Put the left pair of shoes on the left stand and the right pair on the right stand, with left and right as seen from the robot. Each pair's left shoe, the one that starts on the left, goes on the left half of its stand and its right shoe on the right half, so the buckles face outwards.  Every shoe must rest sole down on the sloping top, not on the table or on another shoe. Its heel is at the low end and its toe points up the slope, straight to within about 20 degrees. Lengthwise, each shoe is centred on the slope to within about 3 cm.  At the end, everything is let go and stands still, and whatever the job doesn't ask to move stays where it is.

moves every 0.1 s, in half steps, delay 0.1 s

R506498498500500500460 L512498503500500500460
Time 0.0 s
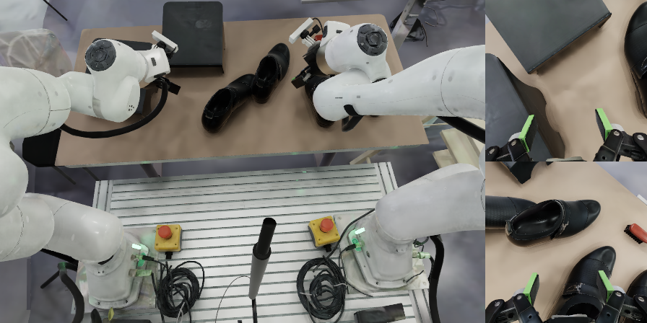C565 R546700419476584549571481568080e607595298 L438707415515586548588511454081e400596290

R512498497500500500460 L522494504500500500460
R531494494500500500460 L543490512500500500460
R541492491500500500466 L553488518500500500467
R547490490498502502475 L563486521498498502476
R545492490498502502484 L561488521496496504485
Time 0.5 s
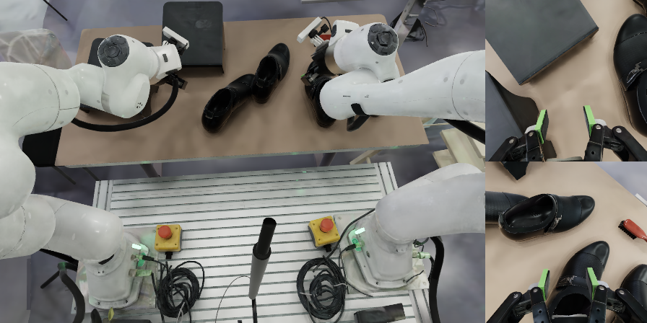C565 R554699418476584549571481567044e610595294 L449705417515586548588510453043e403596293

R547494490494508504492 L559486521494494505493
R549494490492514505500 L561486521494492504500
R551492492490518505500 L561488521494492504500
R551494492490520505500 L561488519494492505500
R551498492489520507500 L559488519494492505500
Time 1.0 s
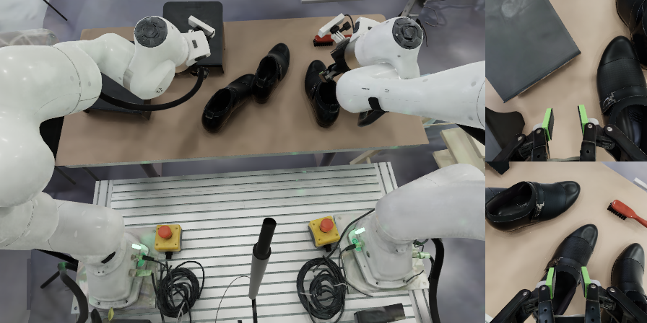C565 R567697416479587545580489558036e614597287 L465702421510589544590511458036e408597301

R549496492489518507500 L561486521494492505500
R549498492489518507500 L561488521494494505500
R549498492490520505500 L561490521494494505500
R549500494490520505500 L563490519494492505500
R549500494489518507500 L563490517492492505500
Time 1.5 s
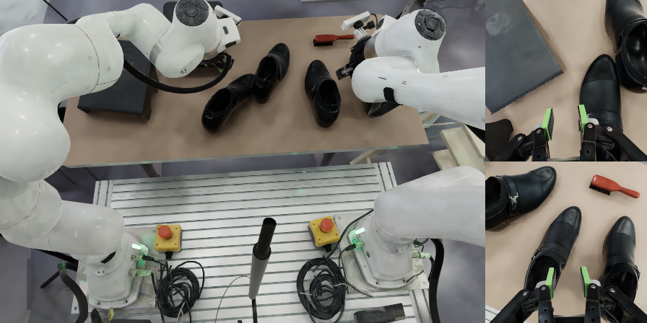C565 R579697415481589541589498545036e615598282 L479699425504592540592512462036e412599310

R549502494489518507500 L565490517492492505500
R549504492489518507500 L563490519494492504500
R547508490488520505500 L563494517494494505500
R547508490487520507500 L563496513494494505500
R541508489492516505500 L563500511494492505500
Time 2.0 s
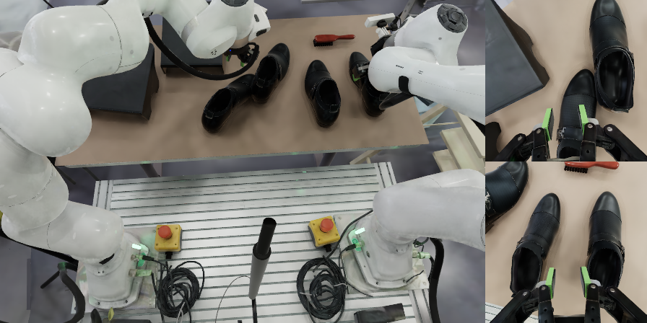C565 R592699412483592534596508526036e614599280 L497697429497595533594514468036e418604324

R535510491494512504500 L555502508496494504500
R521508492496506502500 L538502507496496504500
R517506493498504502500 L526506502
R514506495 L522508500
R515506493498502502500 L524514496500498500500
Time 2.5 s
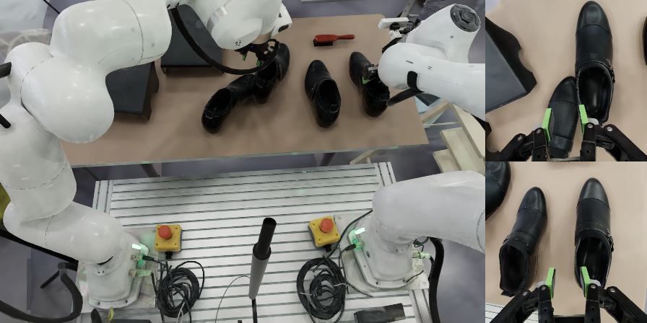C565 R599701411483593532597511520036e613599280 L508699429494595530594515470036e423609332

R510504495 L518508499
R508502497 L510506501
R508502499 L508508499
R508504497 L508510499
R508506497 L508512499
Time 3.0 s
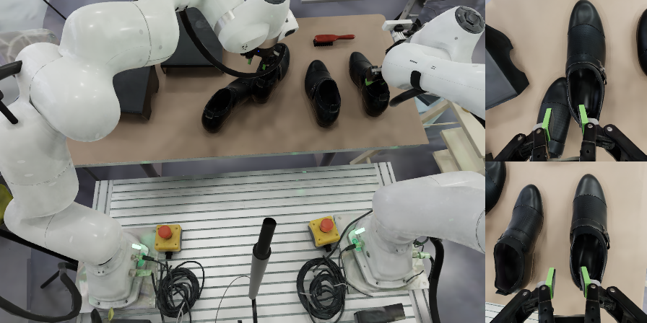C565 R600702410482593532597512519036e614599280 L511701428494595529594515470036e425611333

R506504498 L506506502
R506502500 L506504502
R506502500 L508502505
R506502500 L506502504
L504502504
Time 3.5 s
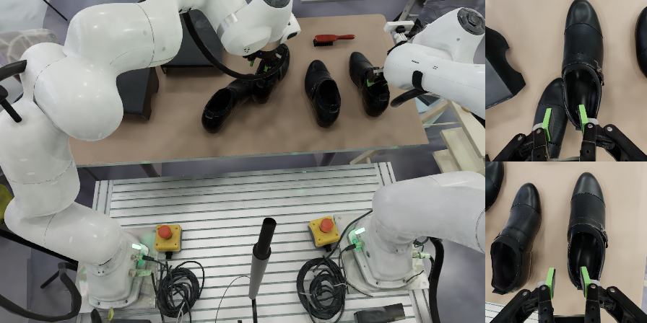C565 R602702410482593532597512519036e614599280 L512703428494595529594515470036e426612334

hold
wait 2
R500514506 L499510508
R497526510 L497522512
R493546517 L497544518
R488556523 L498556520
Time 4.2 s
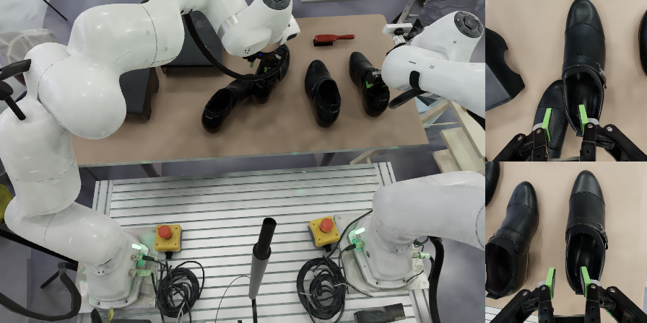C565 R602706411483593532597512519036e614598284 L512706430494595529594515471036e427613336

R488552521 L499554518
R491540517 L499542514
R493518509 L499518508
R496510506 L500508504
R496504504500502500464 L500504502500500500464
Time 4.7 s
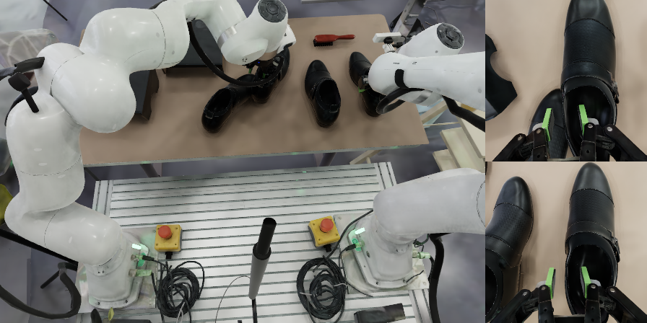C565 R600717415483593532597512519036e613595296 L511717433494595529594515471036e428617340

R498502504500502500464 L500504504500498500464
R498500502500500500466 L502502502500500500467
R498500502500500500475 L502500502500500500476
R498500502500500500483 L500500500500500500485
R498500502500500500491 L500500500500500500493
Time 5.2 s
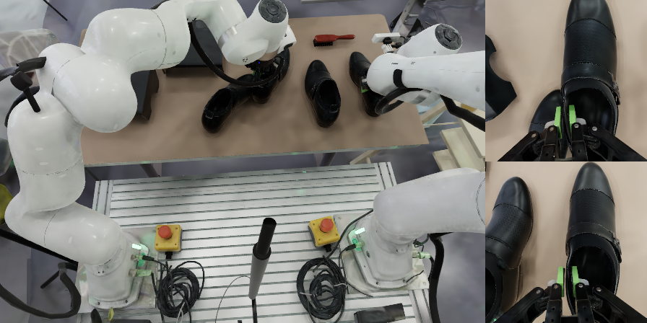C565 R600717415483593532598512518007e613595297 L511718433494595529595515471007e429618341

R500500502500500500493 L500500500500500500493
R500500502500500500493 L500500500500500500493
R500492502500500500493 L506494498
R500486502 L510488497
R498466502 L514476495
R496450500 L512468497
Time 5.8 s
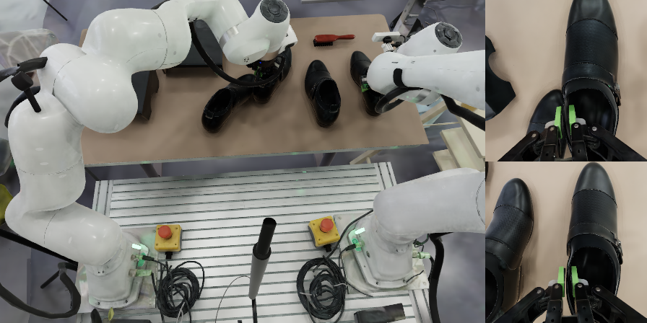C565 R600716415483593532598512518007e613595296 L513717433494595529594515471007e429617340

R492440499 L506454498
R490444499 L502442498
R486450503 L500436498
R486454503 L500440498
R490466501 L500460498
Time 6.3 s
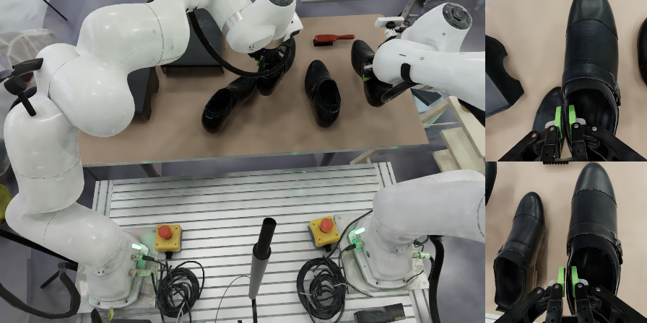C565 R596702416483593532598512519007e613597288 L515703433494595529595515471007e429615338

R494478500 L498472498
R498490500 L498486498
R500494500 L498492498
R502494500 L498496500
R502494500
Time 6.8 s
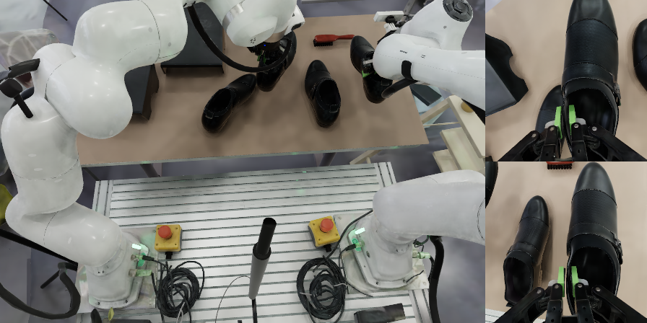C565 R595700416483593532598512519007e613597286 L514700432494595529595515471007e428614337

R500494500
hold
hold
hold
hold
hold
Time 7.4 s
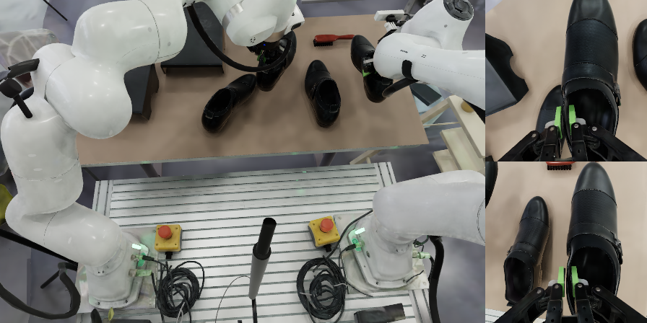C565 R595699416483593532598512518007e613597286 L514700432494595529595515471007e428614336

hold
R490492501 L492494497
R482484505 L486488497
R463468511 L468474493
R451460516 L459466491
R442458517 L453462488
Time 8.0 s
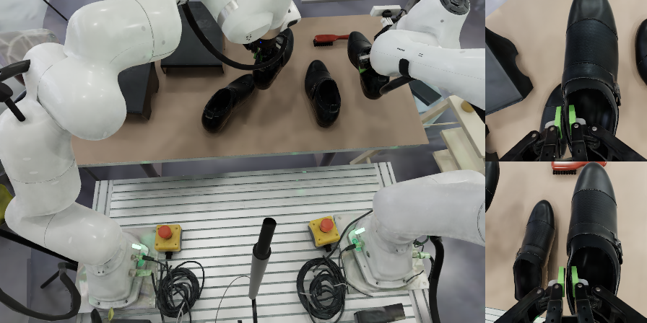C565 R589693418483593532598512519007e612597286 L509695432493595529595515471007e425611333

R442462517 L453464486
R442468519 L455468486
R440470521502500500493 L453468488
R438474521 L451468490502498498493
R438474521504502500493 L449472488504496498493
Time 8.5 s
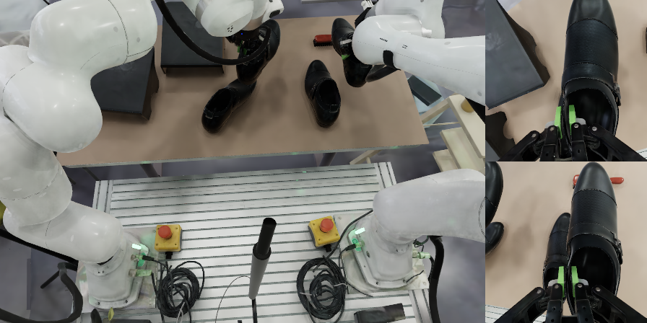C565 R573685422483593533598511519007e609596289 L496685429493595529595515472007e419604323

R436476523 L447478486504496498493
R436478523504502500493 L447480486504496498493
R436480523504502500493 L445484488504496498493
R434480523506502500493 L443488485506496498493
R434482523 L443492483506496498493
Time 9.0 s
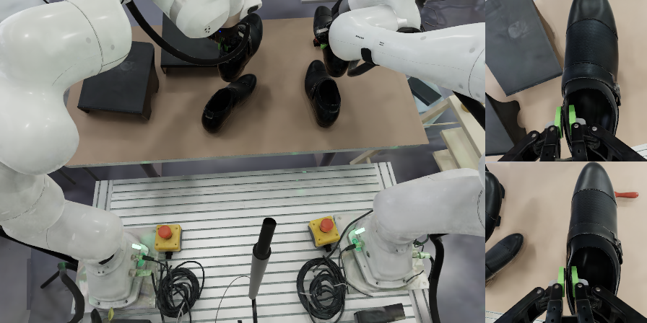C565 R556679427483591537598511517007e605595294 L482680425493594533596516476007e413599311

R434486523504502500493 L443494483506494498493
R434490525504502500493 L441496485504494496493
R432490525506502500493 L441498485504496496493
R434494525 L441500485504496498493
R434496525504502500493 L443498483506496498493
